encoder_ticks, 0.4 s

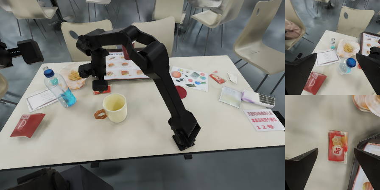R joints 29 126 103 -60 -8 -50, 383 7 45, 3 17 -98, 98 -18 0, 78. L joints 0 71 74 -43 0 -1, 359 229 271, 76 0 -65, 1 -100 1, 86. Camera -126 -2 547, 58 -24 -78, -38 -92 0
2377,3484,3219,1361,1959,1474,78,2047,2859,2886,1559,2047,2037,86

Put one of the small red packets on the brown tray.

2376,3499,3187,1408,1958,1475,72,2047,2859,2886,1559,2047,2037,86
